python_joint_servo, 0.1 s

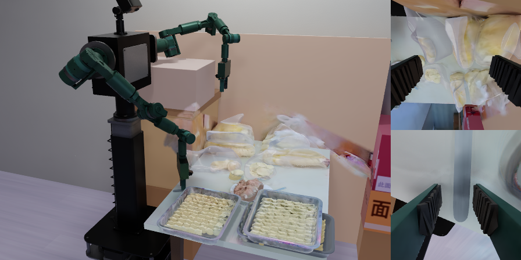R joints -51 111 39 -13 23 54 23, 297 -34 26, 0 0 -100, 50 -87 0, 36. L joints 158 -25 -137 -101 84 -64 -48, 362 478 453, -1 -1 -100, -5 100 -1, 80. Camera 960 -1608 967, -33 88 -34, 94 35 0
right.servo_j([-0.892, 1.930, 0.684, -0.224, 0.409, 0.944, 0.404])
right.gripper.move(0.036)
left.servo_j([2.765, -0.443, -2.385, -1.755, 1.461, -1.125, -0.845])
left.gripper.move(0.080)

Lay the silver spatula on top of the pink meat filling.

right.servo_j([-0.878, 1.949, 0.709, -0.159, 0.399, 0.915, 0.384])
